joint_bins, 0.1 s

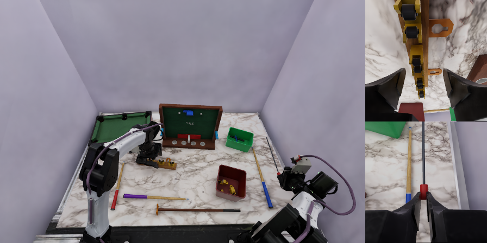R joints -56 66 32 -10 -44 -34, 241 -477 101, 86 -5 -51, -6 -100 0, 13. L joints -22 119 92 -59 0 -102, 371 117 38, 4 -1 -100, 98 -18 4, 69. Camera -96 -5 840, 68 -2 -73, -2 -100 1

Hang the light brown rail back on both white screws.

128 128 128 128 128 128 0 128 129 128 127 128 128 199
